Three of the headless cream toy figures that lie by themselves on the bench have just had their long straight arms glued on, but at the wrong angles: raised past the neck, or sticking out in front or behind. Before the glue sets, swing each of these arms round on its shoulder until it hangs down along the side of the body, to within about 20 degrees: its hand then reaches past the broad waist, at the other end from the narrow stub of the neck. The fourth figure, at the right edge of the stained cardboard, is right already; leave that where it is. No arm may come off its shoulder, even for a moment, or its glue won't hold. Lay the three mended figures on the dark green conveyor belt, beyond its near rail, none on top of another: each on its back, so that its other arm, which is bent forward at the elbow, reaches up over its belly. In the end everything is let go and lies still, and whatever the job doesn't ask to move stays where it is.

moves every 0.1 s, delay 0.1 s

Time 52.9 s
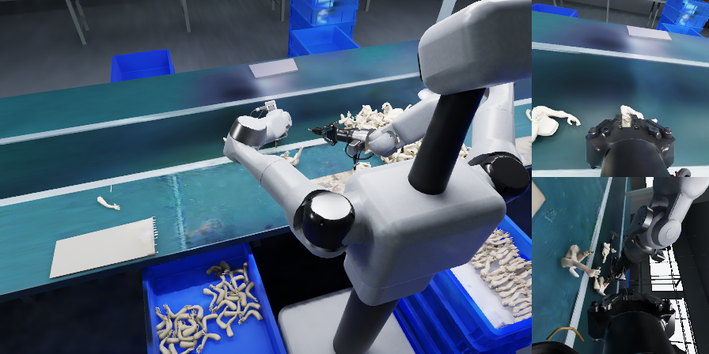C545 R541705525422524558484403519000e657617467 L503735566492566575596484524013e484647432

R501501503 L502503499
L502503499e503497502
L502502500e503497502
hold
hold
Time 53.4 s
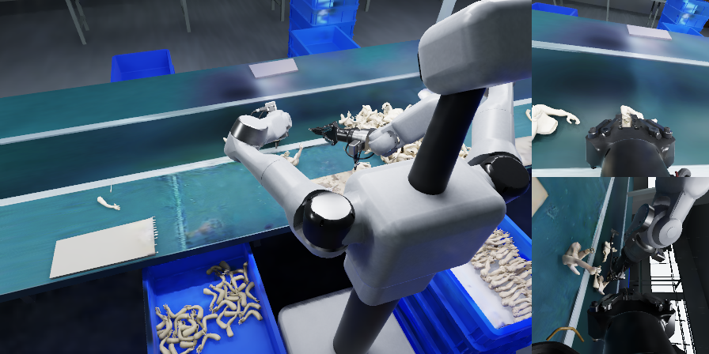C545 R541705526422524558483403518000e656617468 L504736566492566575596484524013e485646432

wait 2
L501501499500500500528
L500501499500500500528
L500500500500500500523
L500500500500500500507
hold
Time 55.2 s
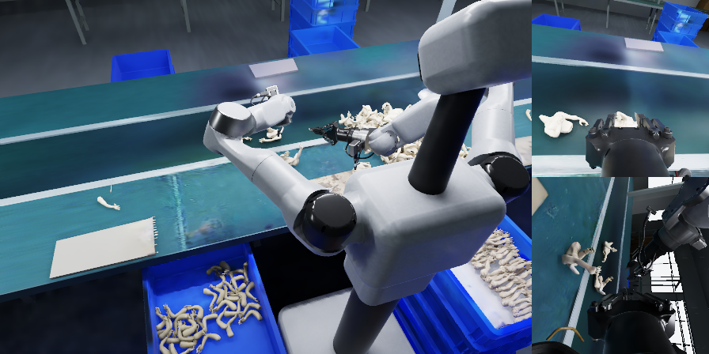C545 R541705526422524558483403517000e656617468 L505713555492565575596484524039e474631423

L499503498
L499502498
L499502498
L499502499
hold
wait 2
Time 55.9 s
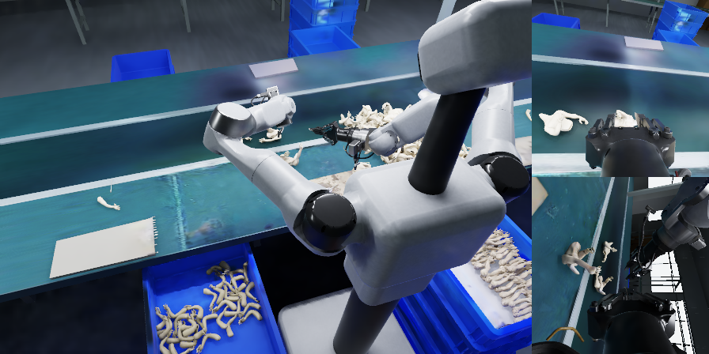C545 R541705526422524558483403517000e656617468 L505714555492566575596484524039e473630423

hold
L501500496500507504492
L502501492499514507492
L501500489499517508494
L501499490499517508500
L502499489499518508500
L502499490499518508500
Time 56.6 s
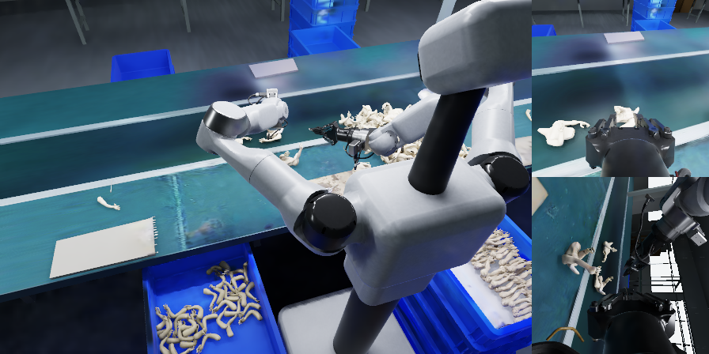C545 R541705526422524558483403517000e656617468 L507715550504567574600496498032e470627419

L501499490500517508500
L501499490500517508500
L502501489499517508500
L501500489499517508500
L500499490499517508500
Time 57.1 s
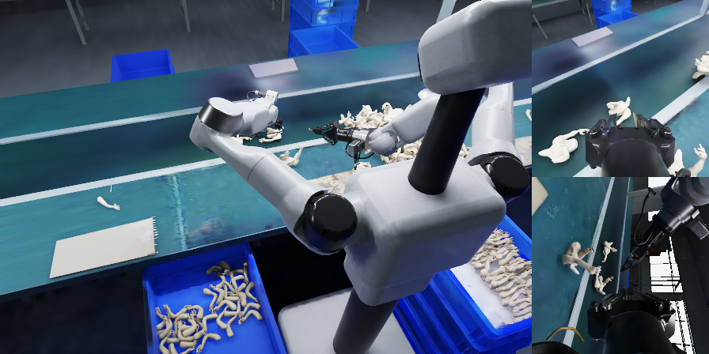C545 R541705526422524558483403517000e656617468 L509715545518569570594510467032e468622416

L498499491499517509500
L499498491500517509500
L502498491500518508500
L502499491499518508500
L501499492499517508500
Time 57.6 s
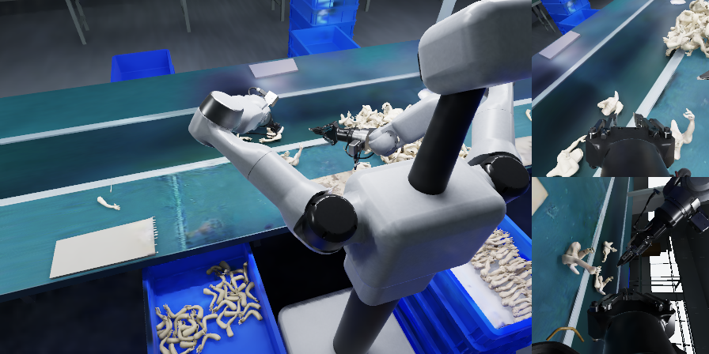C545 R541705526422524558483403517000e656617468 L509716539528574561576521439032e469617415

L501498492500517508500
L501499491500518508500
L501499491499518509500
L501499491499517509500
L502498492500517508500
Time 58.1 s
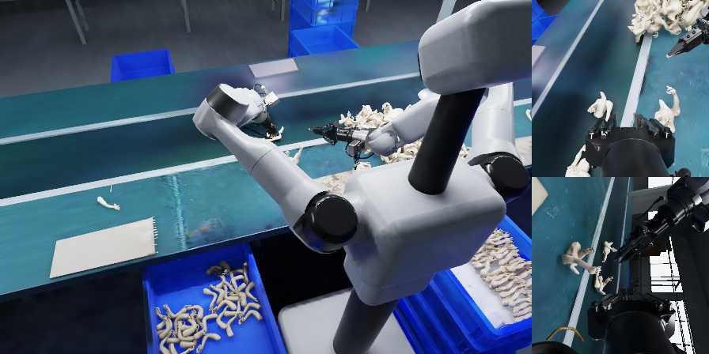C545 R541705526422524558483403517000e656617468 L511717533535580549549529418032e473613417

L501499491500518508500
L501499490499518508500
L501499491499517509500
L501499491500517509500
L502499490500518508500
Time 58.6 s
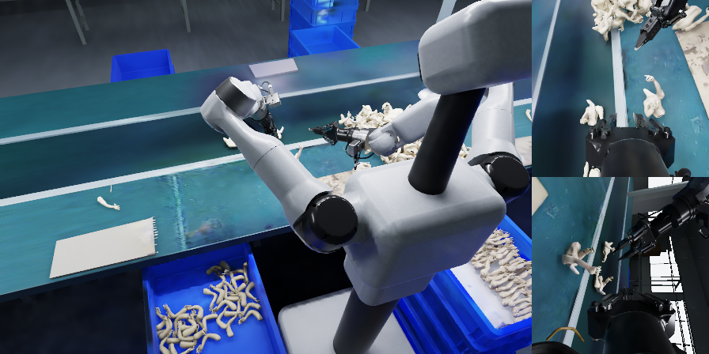C545 R541705526422524558483403517000e656617468 L512717528536586537517533407032e477610420

L501500490499518508500
L501500491499518509500
L502499491499518509500
L502499491499517508500
L500499495500510505500
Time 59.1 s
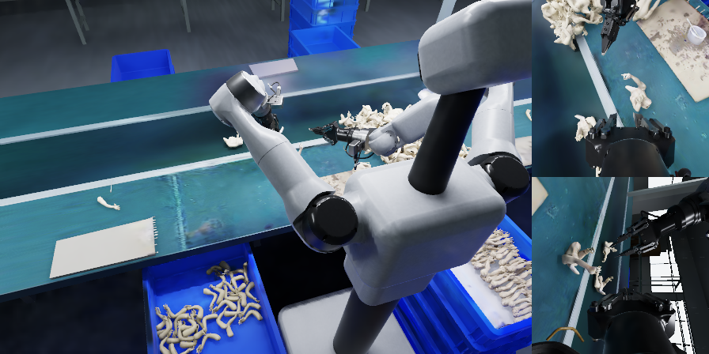C545 R541705526422524558483403517000e656617468 L513718522533591524481531407032e482608423

L500499495500509504500
L500499493499511505500
L501499494499511506500
L501498498500507503500e499502500
L500499497500506503500e497503499
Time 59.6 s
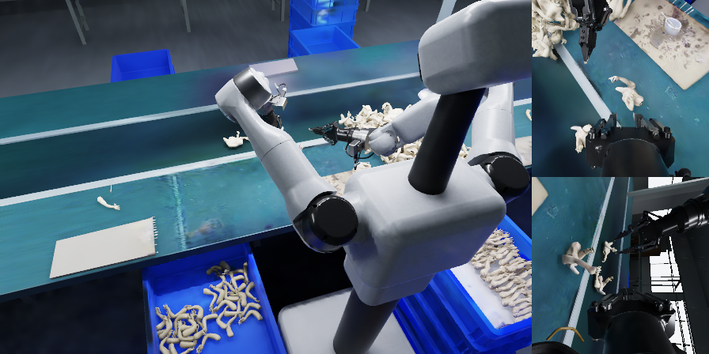C545 R541705526422524558483403517000e656617468 L513718519529594517463528411032e485607425

L501500496500508503500
L504500494499510504500
L504499494499509504500
L501499497500505502500
L500499499e496502499
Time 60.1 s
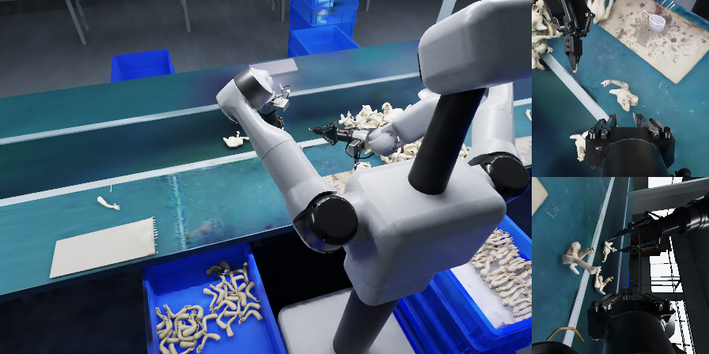C545 R541705526422524558483403517000e656617468 L513718517526596513451525417032e486607425

hold
hold
hold
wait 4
L505512499500501502500
L508522497501501504500
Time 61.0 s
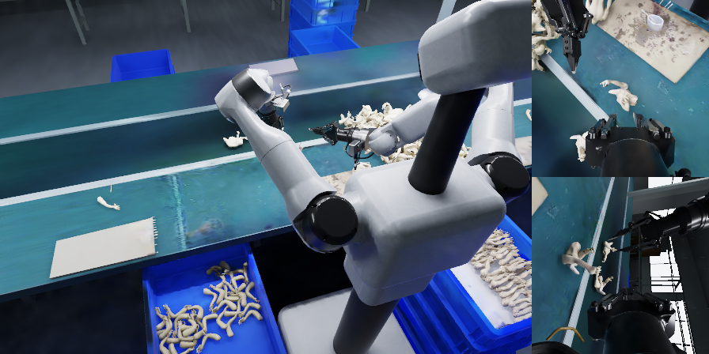C545 R541705526422524558483403517000e656617468 L513718517525596513450525417032e485608425

L511526495501501503500
L506516495
L502512499
L502512502e497512503
L502513502e496514503
